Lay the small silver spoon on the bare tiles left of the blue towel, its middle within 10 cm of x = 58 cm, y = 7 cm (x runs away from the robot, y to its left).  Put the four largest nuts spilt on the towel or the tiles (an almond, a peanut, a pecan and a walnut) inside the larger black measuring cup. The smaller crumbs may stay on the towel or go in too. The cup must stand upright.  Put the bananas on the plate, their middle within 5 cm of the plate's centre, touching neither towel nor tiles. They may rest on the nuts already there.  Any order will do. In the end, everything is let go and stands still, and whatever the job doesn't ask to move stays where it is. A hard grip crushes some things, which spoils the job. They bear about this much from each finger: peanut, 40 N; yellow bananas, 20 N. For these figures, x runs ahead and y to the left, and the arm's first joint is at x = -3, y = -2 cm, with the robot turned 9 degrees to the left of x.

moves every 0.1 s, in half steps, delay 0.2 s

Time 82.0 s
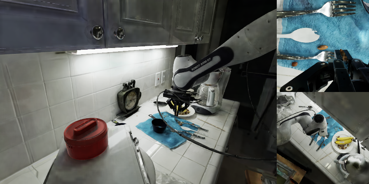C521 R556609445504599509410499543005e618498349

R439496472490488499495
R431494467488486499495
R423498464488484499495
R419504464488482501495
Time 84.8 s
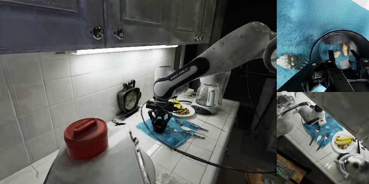C521 R531623434500600500404500528025e605506353

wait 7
R502482500
R502462500
R518432506500500500510
R535406508500500498510
R567420515500500498507
R592444521
R608472523
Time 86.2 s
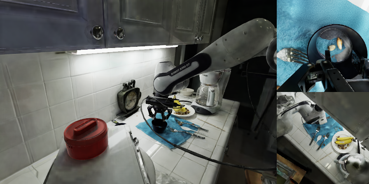C521 R532614437499600501404499528035e607505353

R619496520
R617508516
R605508511
R594512509
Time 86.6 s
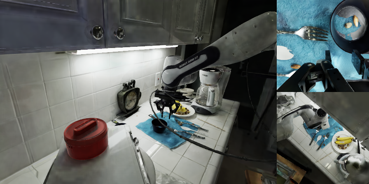C521 R546612443499600500404499529035e613501353

R582516508
R570518505
R550512499
R543512496
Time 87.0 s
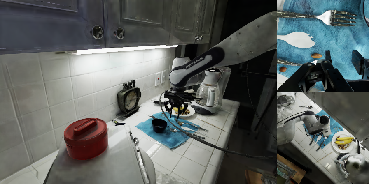C521 R558614446500600499404501529035e616500354

R535510495
R533510495
R533510495
R530508497
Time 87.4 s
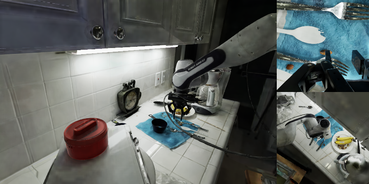C521 R562617447501600499404501528035e617500354

R526508497
R524510496
R524510496
R521510496
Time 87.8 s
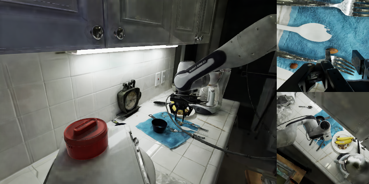C521 R564619448501600499404501528035e617500355

R517506496
R513504495
R511502495
R509500495
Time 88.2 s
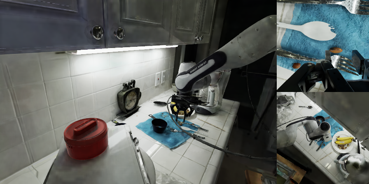C521 R566620448501600499404501528035e617500355

R509500493
R507496493
R503494492
R501492494
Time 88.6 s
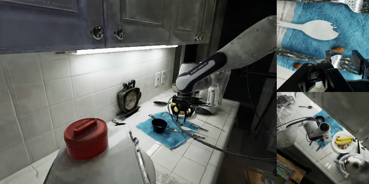C521 R567621448501600500404501528035e618500355

R498494496
R498498498
hold
hold
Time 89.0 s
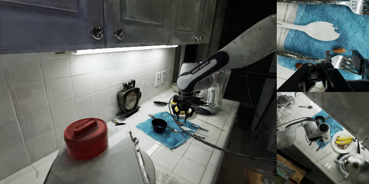C521 R567620448500600500404500527035e619499354

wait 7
R496512504
R494522503
R494522503
R494526503
R494524501
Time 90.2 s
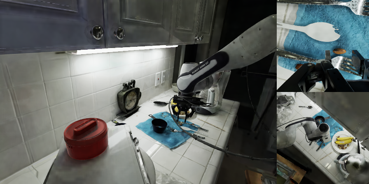C521 R567621448500600501404500527035e618500354

R494522501
R492520499
R492522499
R492520497
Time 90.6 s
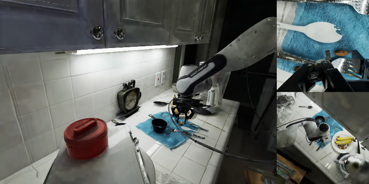C521 R568624448501600501404501527035e617501355

R490518497
R490514497
R490510497
R490508497
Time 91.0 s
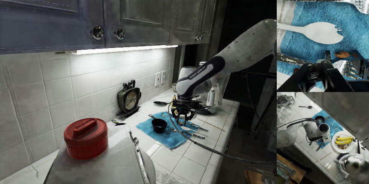C521 R568626448502600501404501528035e616501356

R490506497
R492504497
R496504500
R500502502498502500465
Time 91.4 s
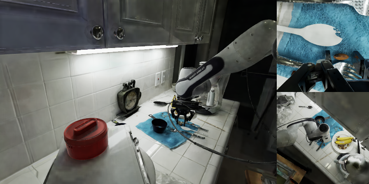C521 R567627448501600501404500527035e616502356

R502500502498502500465
R502500502500500500468
R498502500500500500478
R494502499500500500480
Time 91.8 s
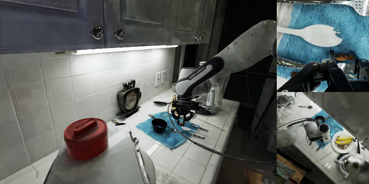C521 R567627448500600500404500528020e616502356

R496502500500500500480
R496502500500500500480
R496502500
R496502500
R496502500
R496502500
R496502500
R496502500
R496502500
R496502500
R496502500
R496502500
R496502500
R496502500
R496502500
R496502500
R496502500
R496502500
R496502500
R496482500
R496462500500498500490
R482424494500494500490
R473390487498492498490
R454394475498492498490
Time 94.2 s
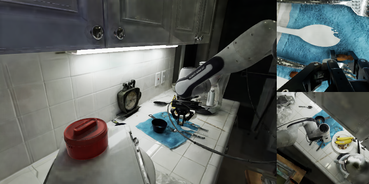C521 R565625448499600501404499527020e616501356

R441410466498492496490
R436436459499494494490
R459462468499498490490
R459476472499500490490
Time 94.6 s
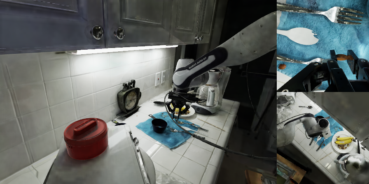C521 R554613445496600500402496521020e617499353

R454480473499500490490
R442482474499500490490
R430490473501500488490
R424496472501500488490
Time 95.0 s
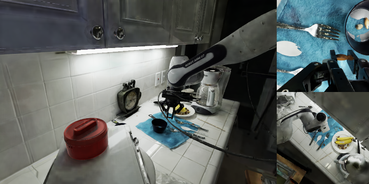C521 R544610439495600499402495519020e615500351

R445500482501500488490
R465518492501502488490
R482530500501504488490
R493532505501504488490
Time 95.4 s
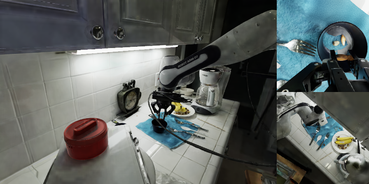C521 R532611434496600499401496516020e611502351

R499534508503504490490
R501530510503504492490
R503524512505506494490
R503520512505506494490
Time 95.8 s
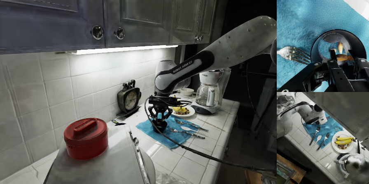C521 R531618433498600498401499515020e608504353

R503514512504506496490
R503512510504506496490
R503512508502506496490
R503512508502506496490
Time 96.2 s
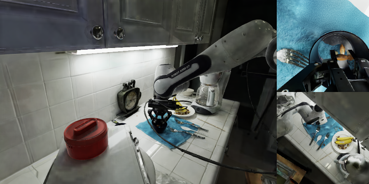C521 R531621433499600499401499515020e606506354

R503510508502506496490
R503506508502506498490
R503500508502506498490
R503496508502506498514
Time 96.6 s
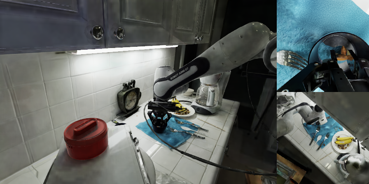C521 R531624433500600499401500515020e605507354

R503494506502506498511
R503494506502506498511
R503494506502506498500
R503494506
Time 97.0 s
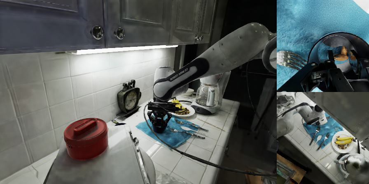C521 R531624434500600499401500516031e605507354

R503494506
R503494506
R504496504
R506498505
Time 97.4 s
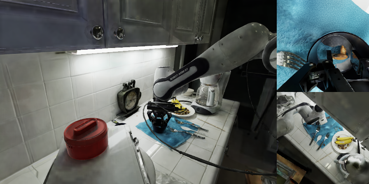C521 R531624434499600499402500518031e605507354

R506498503
R504500500
hold
hold
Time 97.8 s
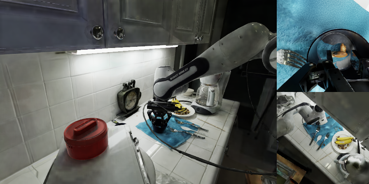C521 R531623435500600500402500518031e605507354

hold
hold
hold
hold
hold
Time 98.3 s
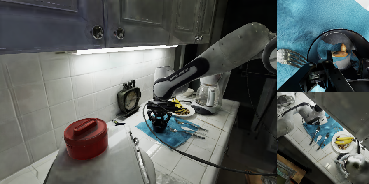C521 R531623435500600500402500518031e605507354

hold
R502482498
R502464498
R514430501500500500494
R526402505500500500494
R553416509
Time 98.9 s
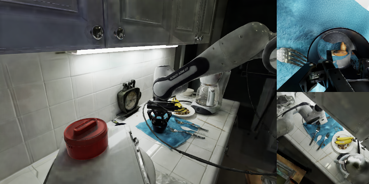C521 R531621435501600500402501518029e606506354

R575440512
R591470513
R603494510498500502500
R608504509
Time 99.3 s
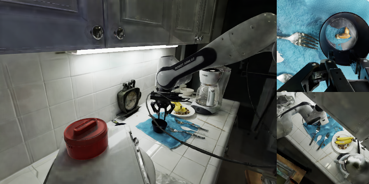C521 R539610439502600501402501520025e611502352

R604504508498496504500
R599502510499494506500
R595500514501494508500
R593500513503494508500
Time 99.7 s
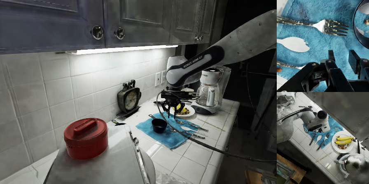C521 R554611443504600499403504522025e616500352

R593502513503494508500
R593504513503494508500
R585504513503494506500
R579512512503494506500
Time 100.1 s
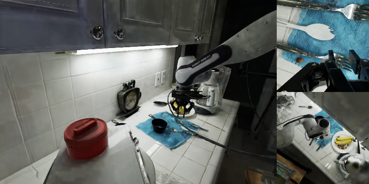C521 R568612447503600499403504523025e621498352

R567518509503494506500
R556520506503494506500
R536516502503494506500
R526514501503494508500
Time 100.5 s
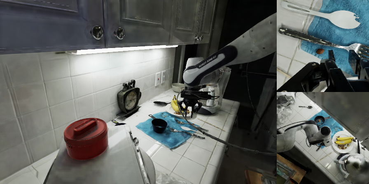C521 R580614450504600498403504524025e624497353

R520514500505494509500
R520516500505494509500
R518516500503494508500
R516514500503494508500
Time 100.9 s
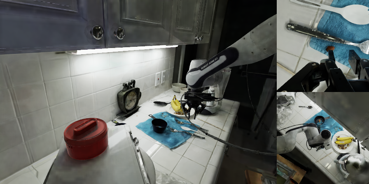C521 R584617450504600499403504523025e625497353

R512512501503494508500
R510514503503494508500
R510516503503496508500
R506516503503496508500
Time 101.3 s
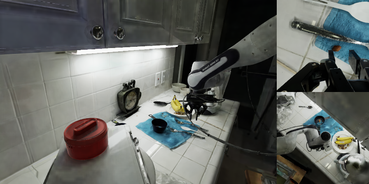C521 R587618451504600499403504523025e625497354

R502512502503496508500
R498510502503496508500
R496508502503496508500
R496508502503496508500
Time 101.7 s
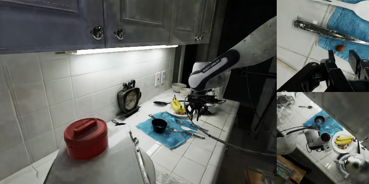C521 R588619451504600499403504523025e625497354

R496508502503496508500
R498506500501496508500
R498504500501498506500
hold
